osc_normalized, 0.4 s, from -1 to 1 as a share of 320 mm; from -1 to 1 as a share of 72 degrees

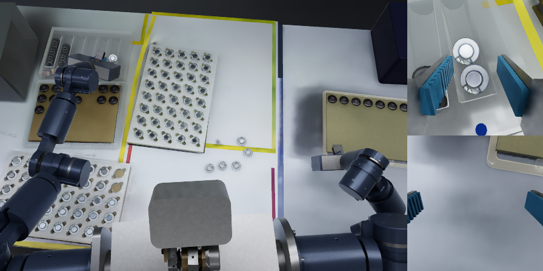R 308 -429 56, 29 0 -96, -2 -100 0, 91. L 763 287 18, 66 -26 -71, -37 -93 -1, 39. Camera -47 -12 1155, 40 -2 -92, -6 -100 0

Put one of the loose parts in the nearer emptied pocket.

[0.000, 0.000, 0.000, 0.000, 0.000, 0.000, -0.99, -0.054, -0.040, 0.161, 0.002, 0.006, -0.057, 0.16]
